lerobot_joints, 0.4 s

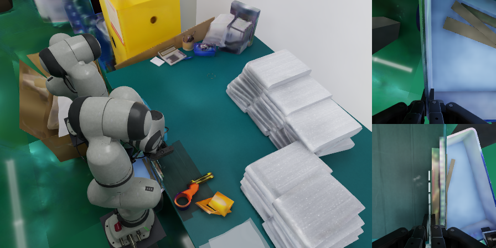R joints 57 1 -6 -166 17 164 124, 205 -93 27, -11 0 -99, -99 2 11, 7. L joints -77 24 -4 -151 -79 164 -22, 53 -6 -54, -27 -10 -96, 32 -95 0, 6. Camera 28 -723 1190, 30 51 -81, 86 -51 0
{"right_j1.pos": 56.5, "right_j2.pos": 1.2, "right_j3.pos": -5.8, "right_j4.pos": -166.4, "right_j5.pos": 17.1, "right_j6.pos": 163.8, "right_j7.pos": 124.3, "right_grip.pos": 8, "left_j1.pos": -77.3, "left_j2.pos": 23.7, "left_j3.pos": -3.7, "left_j4.pos": -151.0, "left_j5.pos": -79.3, "left_j6.pos": 163.9, "left_j7.pos": -22.0, "left_grip.pos": 6}

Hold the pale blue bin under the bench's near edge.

{"right_j1.pos": 57.2, "right_j2.pos": 0.5, "right_j3.pos": -4.9, "right_j4.pos": -167.6, "right_j5.pos": 18.2, "right_j6.pos": 164.6, "right_j7.pos": 124.9, "right_grip.pos": 0, "left_j1.pos": -77.4, "left_j2.pos": 23.7, "left_j3.pos": -3.6, "left_j4.pos": -151.0, "left_j5.pos": -79.2, "left_j6.pos": 163.9, "left_j7.pos": -22.1, "left_grip.pos": 0}
